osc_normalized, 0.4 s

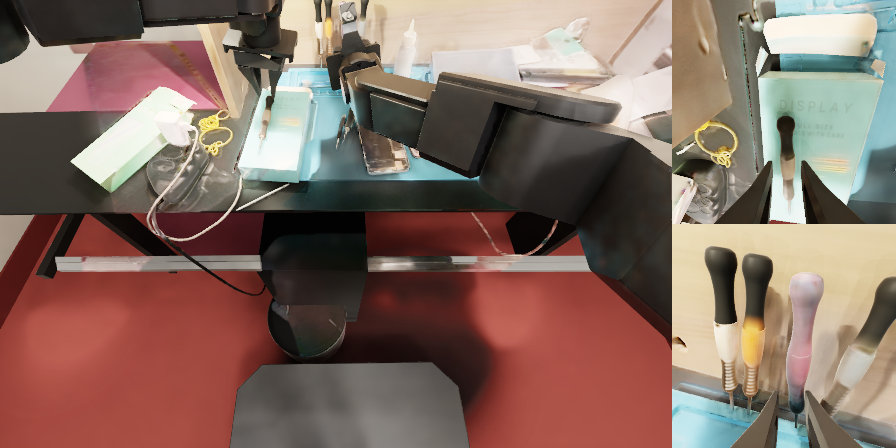R 848 -1 59, 97 15 -17, 18 -97 14, 20. L 689 145 83, 1 13 -99, -8 -99 -13, 21. Base. Camera 219 26 419, 50 0 -86, -1 -100 -1

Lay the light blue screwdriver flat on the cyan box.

[-0.261, -0.124, -0.046, -0.035, 0.165, -0.019, 0.63, 0.124, -0.172, 0.059, -0.102, -0.344, -0.081, 0.59, 0.000, 0.000, 0.004]
